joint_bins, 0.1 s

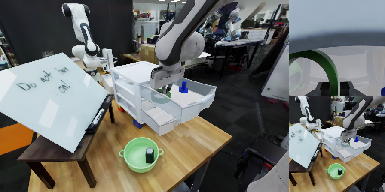R joints -17 1 18 -141 -1 142 40, 478 7 258, 0 0 -100, 11 -99 0, 12. Camera 74 387 536, 74 -45 -50, -54 -84 -3

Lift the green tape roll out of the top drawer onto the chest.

128 128 128 128 128 128 128 0
